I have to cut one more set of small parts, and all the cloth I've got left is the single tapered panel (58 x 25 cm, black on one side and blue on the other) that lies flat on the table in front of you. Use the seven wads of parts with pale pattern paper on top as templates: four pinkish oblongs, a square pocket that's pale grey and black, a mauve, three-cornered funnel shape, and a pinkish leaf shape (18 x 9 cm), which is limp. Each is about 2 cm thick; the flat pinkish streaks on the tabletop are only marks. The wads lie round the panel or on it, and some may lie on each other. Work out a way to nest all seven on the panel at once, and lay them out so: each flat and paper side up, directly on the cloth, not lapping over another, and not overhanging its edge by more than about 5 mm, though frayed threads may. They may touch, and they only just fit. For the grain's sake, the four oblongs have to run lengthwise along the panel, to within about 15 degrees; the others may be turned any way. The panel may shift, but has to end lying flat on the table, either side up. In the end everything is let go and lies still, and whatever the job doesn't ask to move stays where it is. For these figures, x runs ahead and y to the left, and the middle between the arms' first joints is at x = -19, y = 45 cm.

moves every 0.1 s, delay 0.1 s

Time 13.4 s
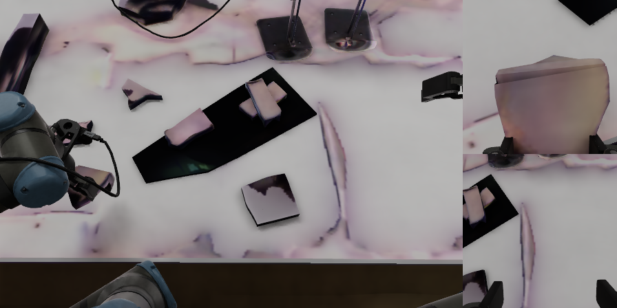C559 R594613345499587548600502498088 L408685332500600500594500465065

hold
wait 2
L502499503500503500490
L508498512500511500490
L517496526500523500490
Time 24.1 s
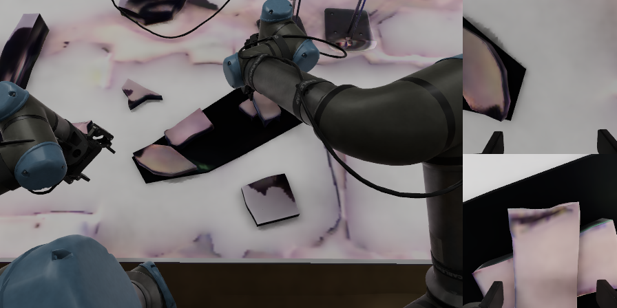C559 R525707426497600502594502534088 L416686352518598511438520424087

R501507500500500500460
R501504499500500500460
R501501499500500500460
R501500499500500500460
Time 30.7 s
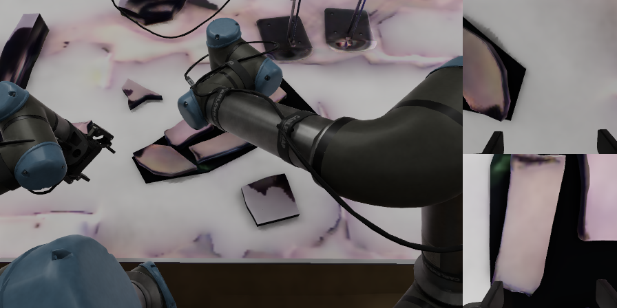C559 R505698405501600500439500579087 L416686352518598511438520424087

R558512564499487501500
R559513558500488500500
R551511546500490500500
R535508529500493500500
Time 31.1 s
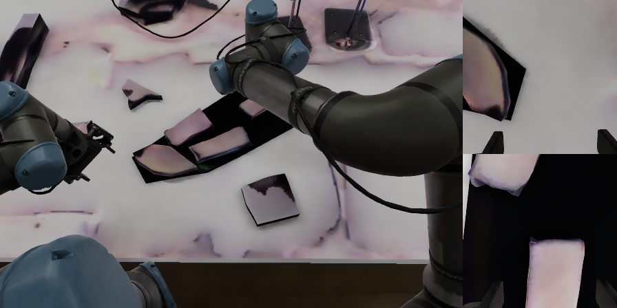C559 R523702423500600500429500570087 L416686352518598511438520424087

R516504513500497500500
R504502503
hold
hold
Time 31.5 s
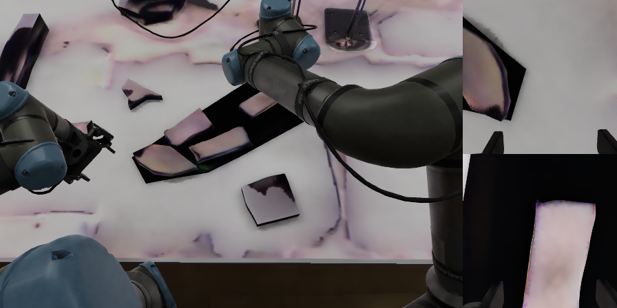C559 R528702426500600500427500568087 L416686352518598511438520424087

hold
R497501500500502500500
R493501501500507500500
R492501502500509500500
R495500501499506500500
hold
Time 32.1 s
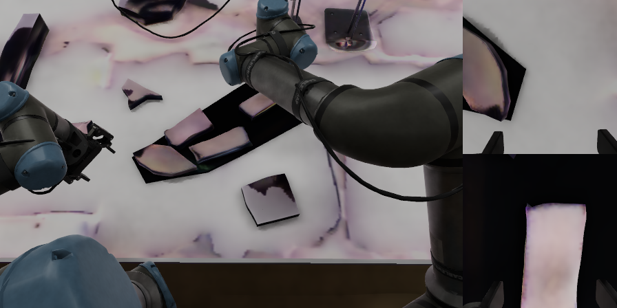C559 R526703426500600500433500574087 L416686352518598511438520424087

hold
hold
hold
R500507500
R500513500
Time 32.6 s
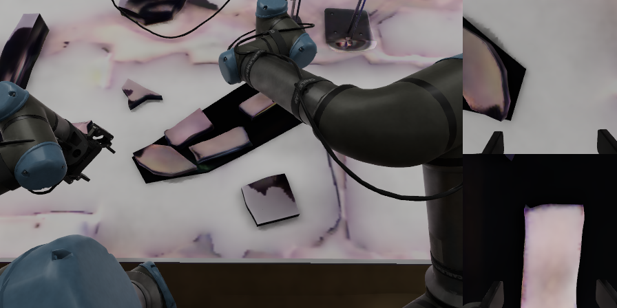C559 R525703426500600500433500574087 L416686352518598511438520424087

R500517499
R500517499
R500511499
R500512500
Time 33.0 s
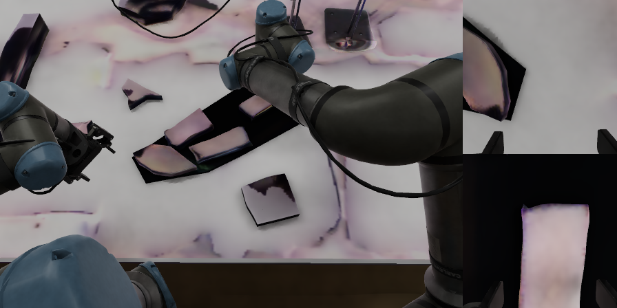C559 R525708426500600500433500574087 L416686352518598511438520424087

R500513499
R500516499
R500513499
R500510500
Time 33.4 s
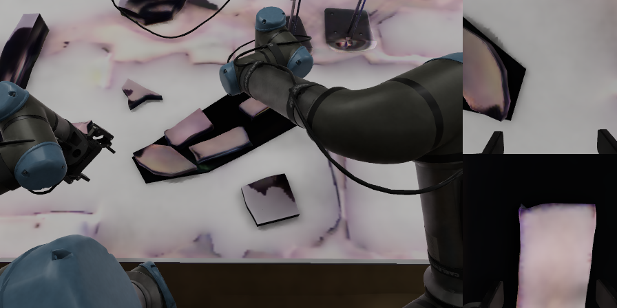C559 R525713426500600500433500574087 L416686352518598511438520424087

R500507499500500500460
R500504499500500500460
R501501499500500500460
R500500500500500500460
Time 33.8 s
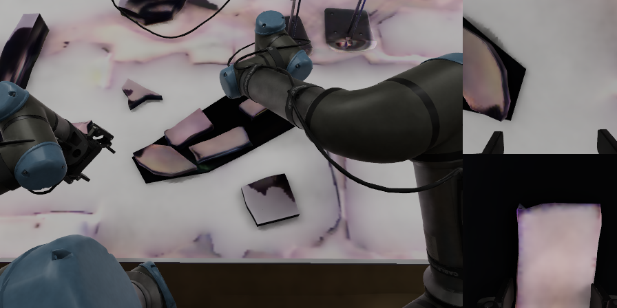C559 R525715426500600500433500574065 L416686352518598511438520424087

R500486499500500500460
R500473499500500500460
R514457491500508500460
R528453483501516500490
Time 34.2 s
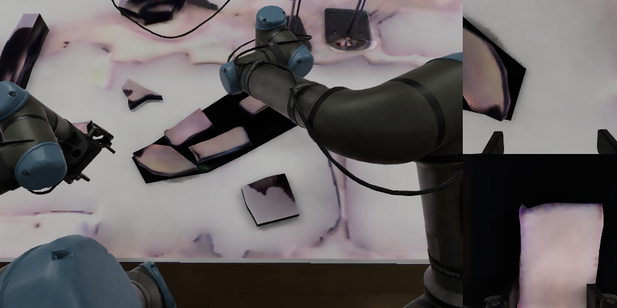C559 R528705424500600499437500578064 L416686352518598511438520424087

R525468485501514500490
R511486494500506500490
hold
hold
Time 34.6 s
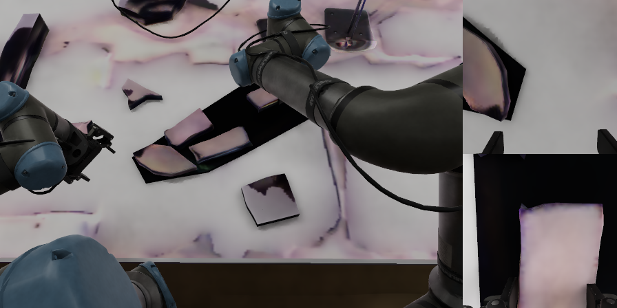C559 R532699421500600500444500583064 L416686352518598511438520424087

hold
hold
R514507492
R538519477500501500490
R548523469
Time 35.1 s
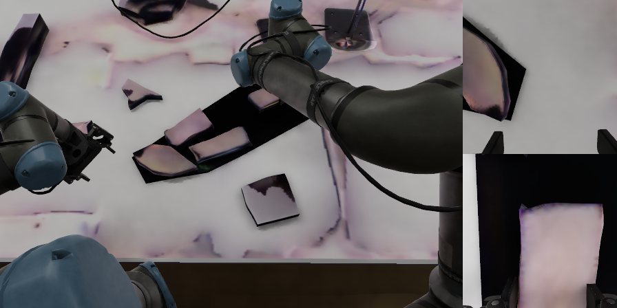C559 R540704416500600499444501583064 L416686352518598511438520424087

R531512480
R509502494
hold
hold
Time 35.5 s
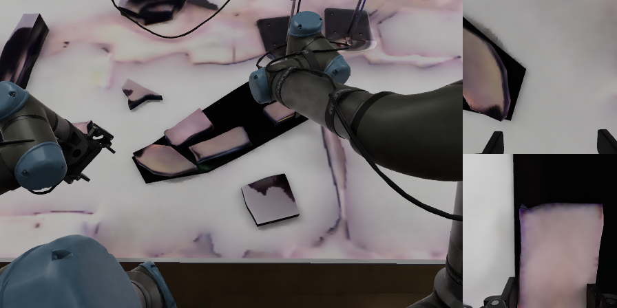C559 R545706413500600500445500583064 L416686352518598511438520424087

hold
R500505500
R500511500
R500513500
R501515499
R501516499
R501516499
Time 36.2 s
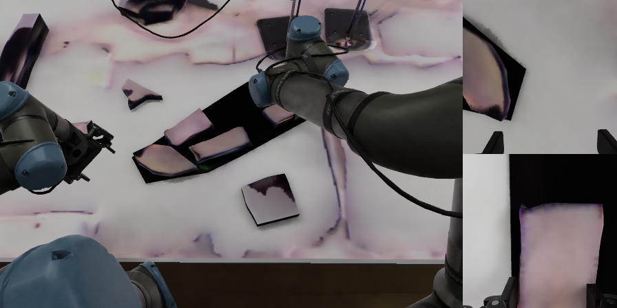C559 R545710413500600500445500583064 L416686352518598511438520424087

R500513499
R500511499
R501508499500501500514
R501506499500501500509
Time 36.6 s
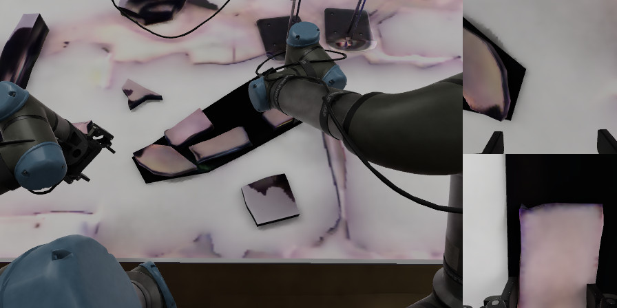C559 R545714413500600500445500583064 L416686352518598511438520424087

R501502499500501500509
R501500499
R501483499
R501467499
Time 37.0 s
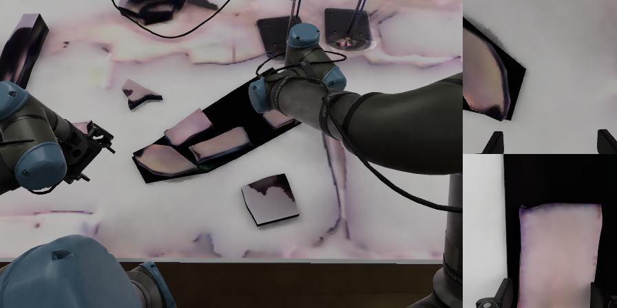C559 R545713413500600500445500584072 L416686352518598511438520424087

R499453483501492503515
R498453466502485506515
R498470470502486506515
R499489488501494503500
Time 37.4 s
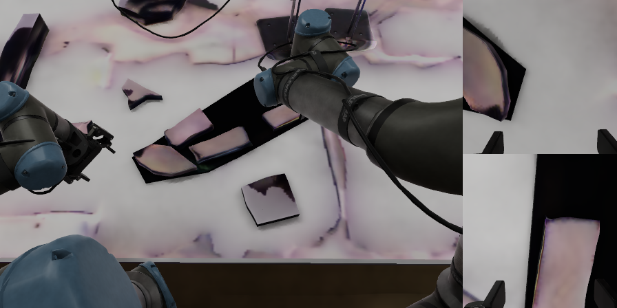C559 R544696405494600502435495576087 L416686352518598511438520424087

hold
R501502499
R501502499
R501502499
R500502499
hold
